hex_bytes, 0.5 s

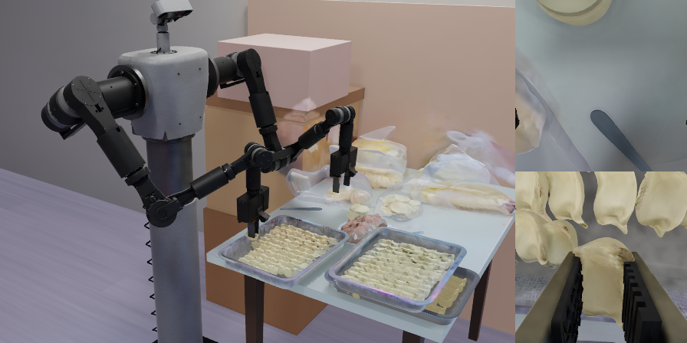R -14 832 1695, 0 100 0, -50 0 -87, 17. L 316 790 2007, -3 100 1, -58 -1 -82, 80. Camera 912, 0 34 94, 100 0 0

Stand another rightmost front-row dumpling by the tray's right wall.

BB2A638807CA7F48B4D56800800800800800800000
